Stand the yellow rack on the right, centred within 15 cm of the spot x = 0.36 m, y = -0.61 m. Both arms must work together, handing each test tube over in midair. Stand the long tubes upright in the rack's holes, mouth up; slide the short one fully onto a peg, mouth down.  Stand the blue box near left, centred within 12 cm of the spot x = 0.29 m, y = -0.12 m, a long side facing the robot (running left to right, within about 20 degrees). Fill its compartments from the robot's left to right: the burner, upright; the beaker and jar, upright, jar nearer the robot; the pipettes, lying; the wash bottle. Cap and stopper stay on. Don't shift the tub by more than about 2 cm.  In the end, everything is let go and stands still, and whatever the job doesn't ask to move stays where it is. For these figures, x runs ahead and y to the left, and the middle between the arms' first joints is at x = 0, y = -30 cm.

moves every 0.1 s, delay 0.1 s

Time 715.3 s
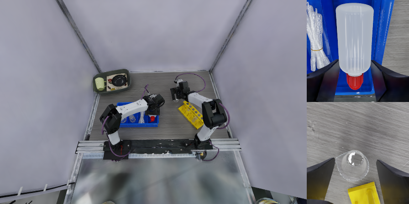C560 R545726392479573564595500531082 L494725346503594533600497500056

R498512495 L495514501
R499512494 L495511502
R498511493 L496508502
R499510493 L496507502
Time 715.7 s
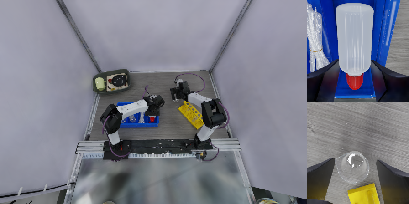C560 R545727392479573565595500531082 L494727346502594533600498500056

R499510493 L496507502
R499510493 L496507502
R499508494 L496505502
R498504497 L497503503
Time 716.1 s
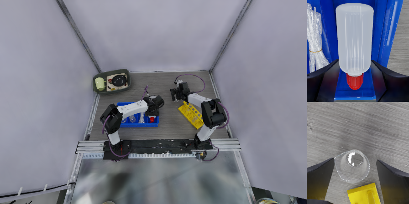C560 R545729391479574564595500531082 L493728346502594533600498500056

R497500500 L499501503
hold
hold
hold
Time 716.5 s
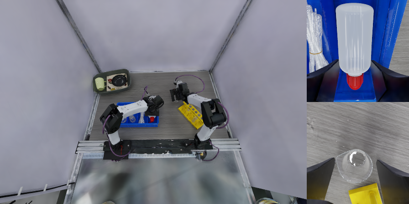C560 R544729391478573564595500532082 L493728347502594533600497501056

hold
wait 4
R501500500499500499460 L499500499499500501514
R501500500499500500460 L499500499499500501512
R501500500499500500460 L499500499499500501511
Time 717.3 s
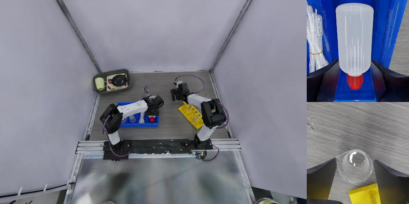C560 R544729391478573564595500532063 L493728347502594534600497501059

R501500500499500500460
R501500499499500500460 L501500499499501500505
R501500499499500500460 L501500499499501501505
R501492493496499498490 L494491494497501503505
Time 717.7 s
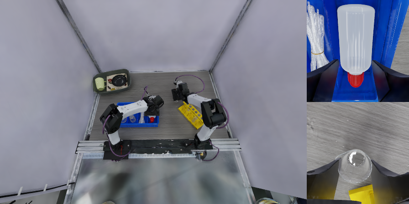C560 R544729391478573564595500532055 L492728347502594534600498501062

R502484487493497497490 L488482489495500506505
R488466484495491496490 L490463492496501504505
R473448485499485497490 L494445495498501501500
R461443485503481499490 L484448494
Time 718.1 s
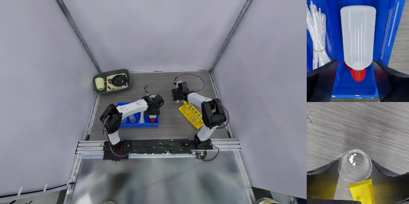C560 R544728388480579558594500533055 L492725346500595532600500502066

R455444486505479500490 L474456493500499499500
R458455484504480500490 L463464490
R459465482501482499490 L458473488499498499500
R458466482501483500490 L456483485497499500500
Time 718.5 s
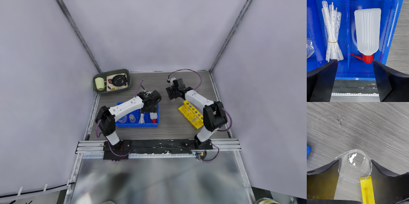C560 R531715385471578556587497549055 L486713346500594533600498504067

R457465483501484500490 L455489483496499501500
R469474487501488501490 L469491486496500500500
R469479487500489501490 L471491485496501499500
R467484486498490500490 L471490485496501499500
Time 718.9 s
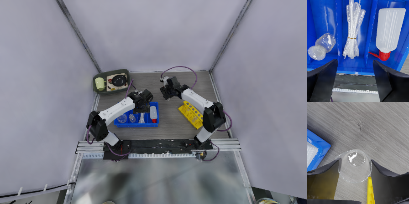C560 R520706380464577552580496560055 L473710345497594533600500509067

R459481484498490500490 L464491483496501499500
R465482488499492501490 L472490485497501498500
R467483487499493502490 L474490485497502498500
R468485487498495502490 L473491484496502498500
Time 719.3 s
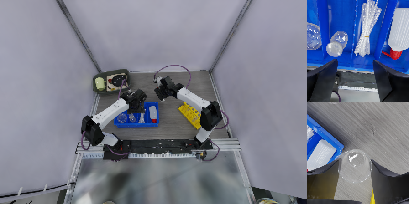C560 R509703376460579547573497568055 L464708343496595532599500512067

R459484486498494502490 L468493483495502499500
R463485487499495502490 L473494484496502499500
R463487486499495502490 L474492484496503498500
R465489488499495502490 L474493484496503498500
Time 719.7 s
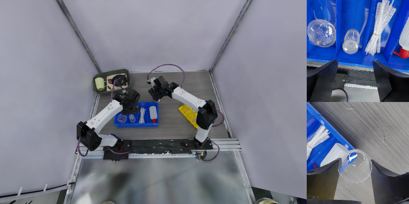C560 R498701372456580542569499573055 L454707341495595531599501514067

R460489489500494503490 L468493484496502498500
R464490490501494503490 L474494484496502498500
R463492488501493503490 L475493484496503497500
R462492488501491503490 L475494484496503497500
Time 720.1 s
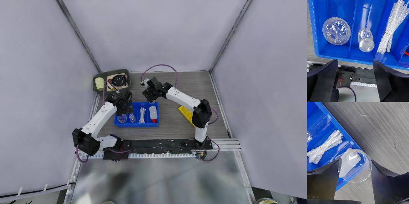C560 R487700369453580538564500577055 L445705339494595530598501517067

R455492488501490504490 L470494484496503497500
R462493489501491504490 L478495485497504497500
R462495487501488504490 L479494485497505497500
R461496486501487504490 L478494486497505497500
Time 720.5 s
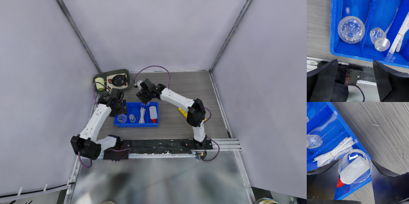C560 R476701366450579535558501582055 L435703337493595529598501521067

R454494486502484505490 L472494486497503497500
R461494487502486505490 L479495487498503497500
R462496485502485505490 L481494488498503497500
R465496487502485505490 L483494489499502497500
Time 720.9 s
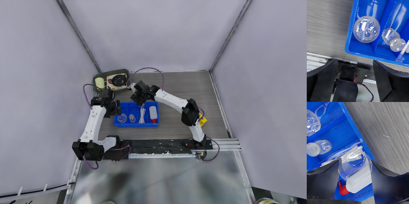C560 R465703362446579530549501587055 L425702335491596527597502524067

R463494490503486506490 L481494490499501496500
R464494489503486506490 L483492492500500496500
R470494489502488505490 L489492494501502496500
R474492491503489505490 L494491497502503496500
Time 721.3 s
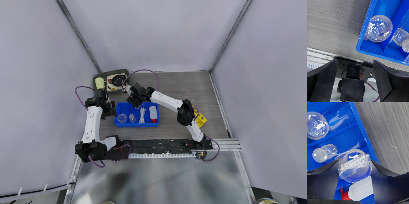C560 R457705360442578524540501592055 L416702332490596524596503529067

R477489494503491506490 L497490499502503497500
R481490494502492505490 L498490500503502497500
R482490495502493505490 L499489501503502497500
R481490495502493505490 L498489501503501496500
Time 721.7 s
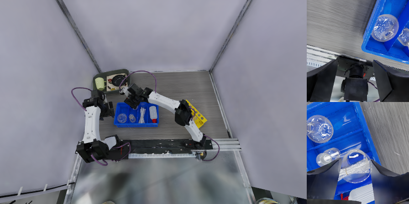C560 R453706359440577522536501593055 L413702331490597523595503530067

R482491494502493505490 L498489502503501496500
R482491493502493505490 L498489502503501496500
R486490493501494505490 L502491503503502497500
R488489495501495505490 L504491503503502497500
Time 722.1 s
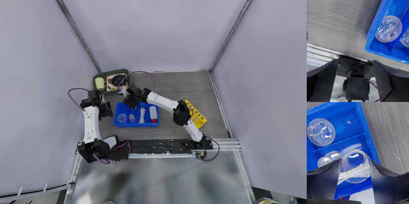C560 R450707358439576521533500594055 L410701331489597523594503533067

R489487496501495505490 L506492504503503497500
R490487497501496505490 L506492504503503497500
R490487497501496504490 L506492504503503497500
R492488496501496504490 L506492504503503497500
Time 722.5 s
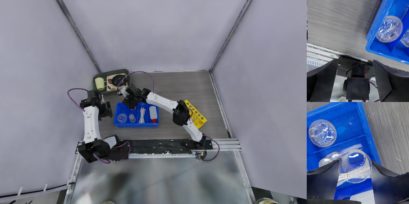C560 R449707358438576521532501595055 L410701331489597523594503533067

R493490497501496504490 L505492503503502497500
R496494496501497502490 L504495502502502497500
R497495498 L503498500
R498496499 L502500499
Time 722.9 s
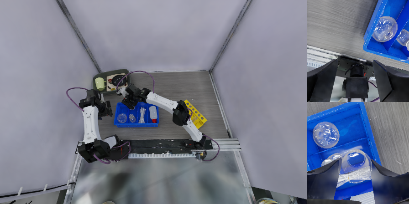C560 R448705357436575519529501596055 L411699332492596526595500531067

R499496500
R499496502
R500496502
R500496502
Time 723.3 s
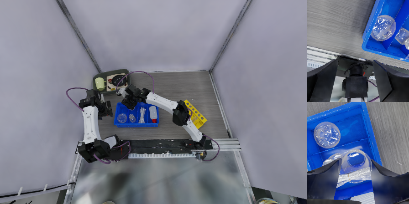C560 R447705357436574518528501596055 L412699331493596526595498530067

R500496502
R500497501
R501497501
R501497501
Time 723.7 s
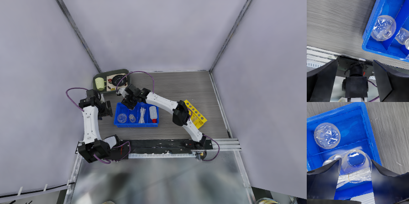C560 R447705357435574519528501596055 L412699331493596526595498531067

R501498501
R501498501
R501498501
R501498501
R501498500
R501498500
R501498501
R496506506502501503490
R491513511503501506490
R493529509502501504490
R496537507
R498535503
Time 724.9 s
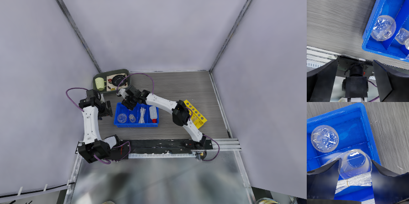C560 R445710358434572520528500596055 L412699331493596526595498531067

R499530503500501501490
R499524502
R499520502500501501490
R501520501
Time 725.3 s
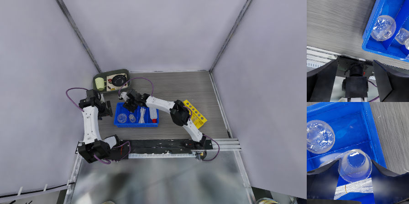C560 R446719357434572520528500596055 L412699331493596526595498531067

R502518501
R502517501499501499490
R503517501
R503518500499501498490
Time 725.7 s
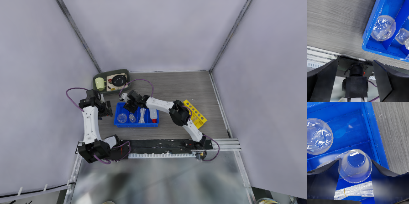C560 R446722358433572520529500596055 L412699331493596526595498531067

R505521500498501497490
R506523499498501496490
R505520500498501496490
R505520499498501497490
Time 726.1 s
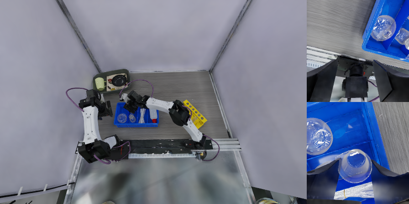C560 R446723357433571520529500596055 L412699331493596526595498531067

R505519500498501497490
R505519500498501497490
R505517500498500497490
R504517500498500497490
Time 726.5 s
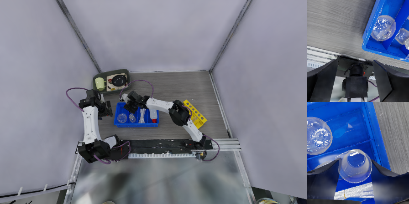C560 R446723357433571520529500596055 L412699331493596526595498531067

R504516499498500497490
R503514500498501497490
R503513500499501497490
R502511501
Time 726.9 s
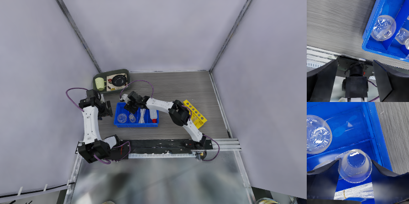C560 R446725357434572520529500596055 L412699331493596526595498531067

R502509500
R501505500
hold
hold
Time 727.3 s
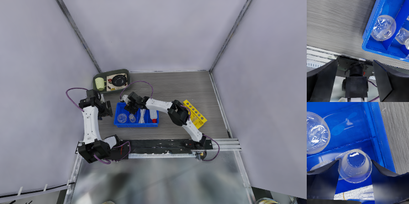C560 R446727357435573519529501596055 L412699331493596526595498531067

hold
R501500500500500500514
R501500500500500500511
R501500500500500500510
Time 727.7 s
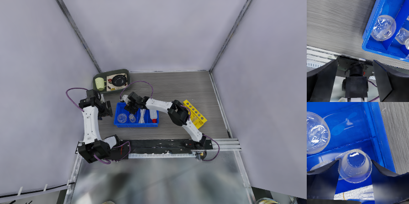C560 R446727357435573519529501596060 L412699331493596526595498531067

hold
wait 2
R506486496498500497500
R512471493496500494500
R506448497498500497500
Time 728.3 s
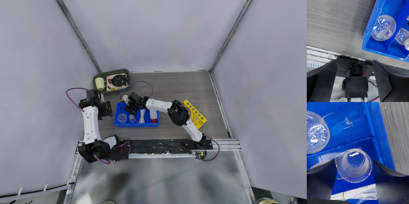C560 R447728357436575518529501596065 L412699331493596526595498531067

R496424502501500503500
R494435503502500505500
R499459500501500503500
R506484496
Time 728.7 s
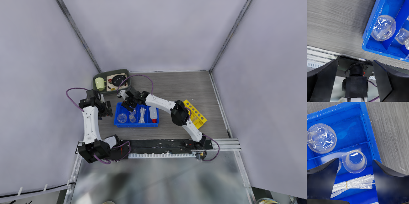C560 R445712358434573520529500596065 L412699331493596526595498531067

R507490495
R504487497
R503486498
R501485498
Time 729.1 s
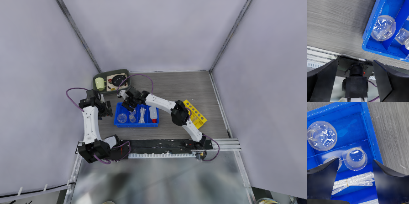C560 R446713357436575518529501596065 L412699331493596526595498531067

R499484500
R498483501502500503500
R498485502502500503500
R499489501
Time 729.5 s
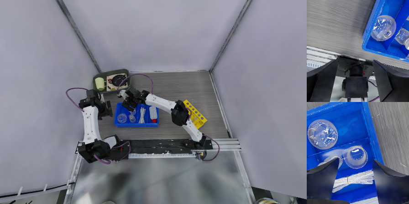C560 R447711357437575518529501596065 L412699331493596526595498531067

R499493501
R499498500
hold
R499503500
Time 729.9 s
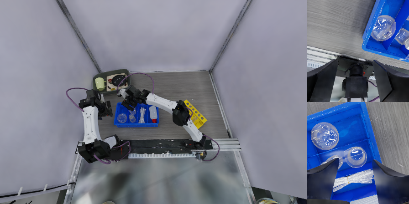C560 R447708357435574519529501596065 L412699331493596526595498531067

R499503500
R499503500
R499502500
R499503500
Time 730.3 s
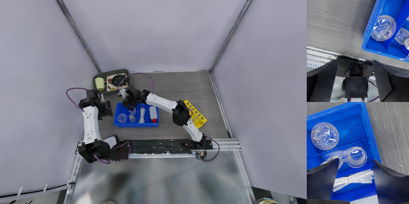C560 R447708357435574519529501596065 L412699331493596526595498531067

R499503500
R500502500
R499502500
R499502500
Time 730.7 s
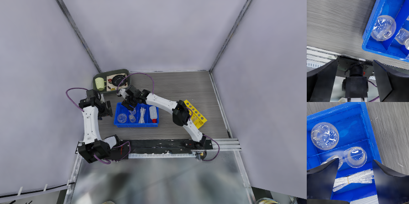C560 R447708357435574519529501596065 L412699331493596526595498531067

R500502500
R499502500
R499502500
R500502500
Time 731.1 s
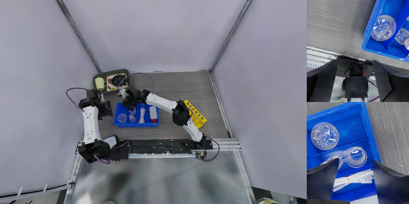C560 R447708357435574519529501596065 L412699331493596526595498531067

R500502500
hold
hold
R500502500
R500502500
done
